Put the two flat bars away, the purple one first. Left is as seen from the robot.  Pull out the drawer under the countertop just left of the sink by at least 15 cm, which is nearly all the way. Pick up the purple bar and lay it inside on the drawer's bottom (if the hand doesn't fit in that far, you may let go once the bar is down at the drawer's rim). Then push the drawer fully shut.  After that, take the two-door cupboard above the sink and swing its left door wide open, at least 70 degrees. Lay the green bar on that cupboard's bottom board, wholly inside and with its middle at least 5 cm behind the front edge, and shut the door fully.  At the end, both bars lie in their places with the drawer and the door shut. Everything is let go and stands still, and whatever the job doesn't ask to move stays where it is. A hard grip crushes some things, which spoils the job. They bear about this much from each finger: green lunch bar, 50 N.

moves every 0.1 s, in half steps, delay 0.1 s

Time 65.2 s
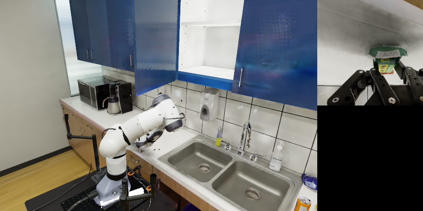C520 R470713603525572564407499537036e513595490

R615386462494526506490
R643382447491532505490
R658390433489534504490e426396381
R661400427487536505490e419402392
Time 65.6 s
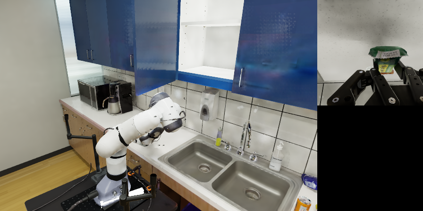C520 R486699601528575560413493549036e510588476

R660406425485536506490
R654412427486534508490
R650410427486534508490
R645408427486534508490
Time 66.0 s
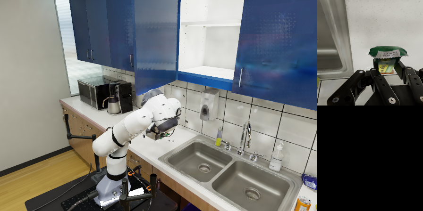C520 R512686592533579551424490564036e502579460

R639404424486532508490
R633400423486530508490e423446457
R621394421486528508490
R611390417486526508490
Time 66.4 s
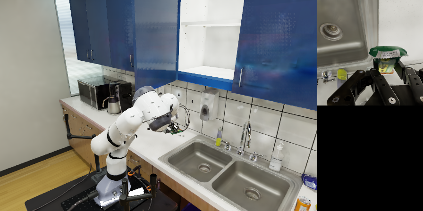C520 R536671582536583543437488577036e492573451

R595384413485524506490
R580376412486520508490
R557366412489516509490
R543360412492512510490
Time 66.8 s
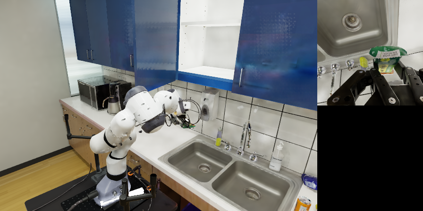C520 R555652570539585535448489585036e485571442

R522352412493506509490
R509348413493502509490e445502447
R493344418495498508490e443498455
R483342421495496508490
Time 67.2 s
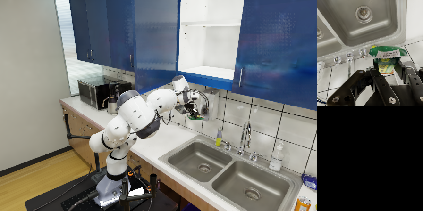C520 R565628556539586533453489587036e478573433

R472340426494494506490
R463340431493492504490
R458340437494490501490
R454338443496488500490
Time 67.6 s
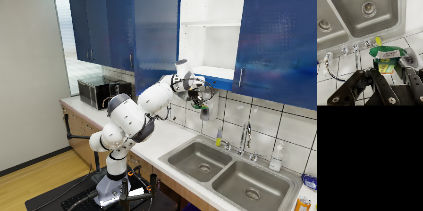C520 R567602542539585534452488587036e472574427

R452336452496486498490e460470510
R452334459495484496490e461462521
R462332476495484491490
R471332494493484488490
